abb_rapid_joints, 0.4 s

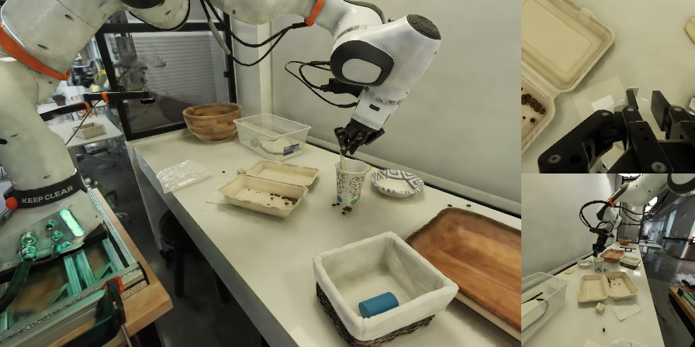R joints -26 50 -15 -71 45 107 63, 653 -331 149, 23 47 -85, 87 -49 -3, 22. Camera 34 -681 430, 57 68 -45, 75 -66 -5
MoveAbsJ [-26.1,50.0,-15.5,-71.3,44.7,107.5,63.2], vmax, fine, tool0;
g_MoveTo 22.2;

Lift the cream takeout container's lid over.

MoveAbsJ [-23.2,45.5,-17.0,-71.3,39.3,102.3,64.2], vmax, fine, tool0;
g_MoveTo 33.9;
